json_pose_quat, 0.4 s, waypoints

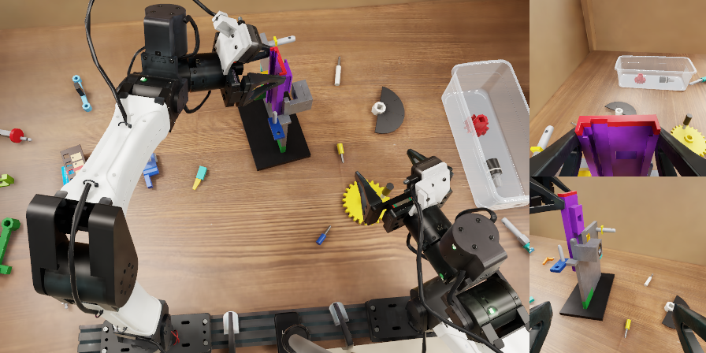R 218 -167 240, 93 34 -14, 35 -94 0, 95. L 393 4 289, 21 -95 -24, -98 -20 -5, 53. Camera -41 47 891, 37 -2 -93, -8 -100 -1
{"right": {"position": [0.218, -0.167, 0.240], "rotation": [0.116, -0.745, -0.132, -0.644], "gripper": 0.095}, "left": {"position": [0.393, 0.004, 0.289], "rotation": [0.374, 0.601, -0.510, 0.489], "gripper": 0.053}}

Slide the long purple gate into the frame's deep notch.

{"right": {"rotation": [0.116, -0.744, -0.132, -0.644]}, "left": {"position": [0.392, 0.006, 0.262], "rotation": [0.372, 0.613, -0.503, 0.482], "gripper": 0.050}}
